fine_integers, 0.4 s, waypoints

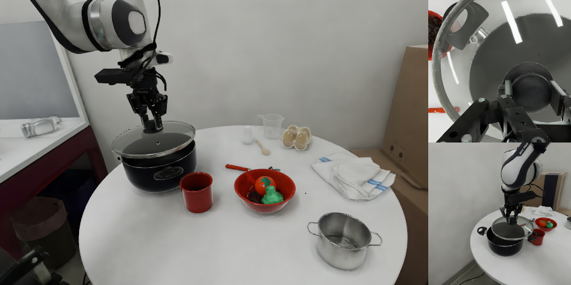R 595 150 207, -2 -1 -100, -3 100 -1, 45. Camera 141 -357 456, 75 49 -44, 51 -86 -8
59520,15031,20672,467,-31238,92,4464

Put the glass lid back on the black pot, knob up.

62399,17486,19940,481,-31440,-57,401
